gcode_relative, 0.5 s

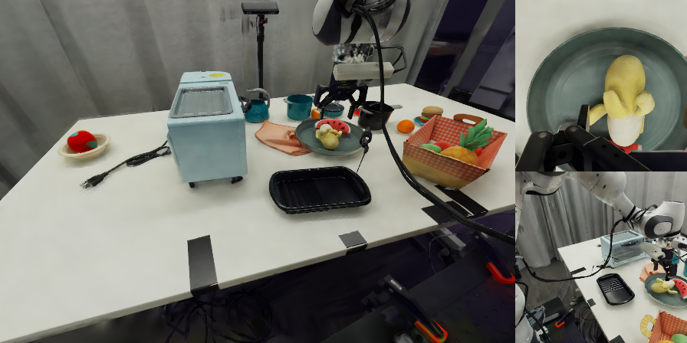R 629 -82 116, 0 0 -100, 38 92 0, 88. Camera 147 390 407, 72 -30 -62, -40 -92 -2

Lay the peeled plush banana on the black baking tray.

G91 G1 X4.4 Y0.3 Z-59.2 A-0.1 B0.6 C-0.4 S88.4
